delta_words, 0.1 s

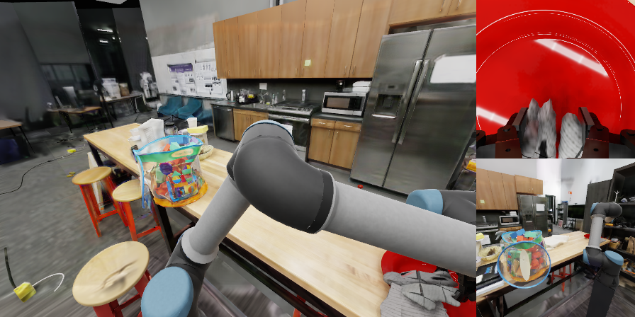R 513 540 303, -1 100 0, -6 0 -100, 43. Camera 588, -3 43 90, 100 6 0

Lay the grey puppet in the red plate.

R right 5 up 25 away 4 tipright 1 close 40
